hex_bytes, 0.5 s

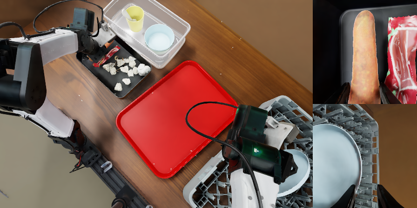R 334 526 -13, 87 44 -20, 35 -86 -37, 24. L -223 736 434, 4 92 39, 71 25 -66, 32. Camera 772, 1 96 27, 100 -1 0

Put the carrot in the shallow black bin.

800800800800800800BF17FE8008077F37FB8028B0
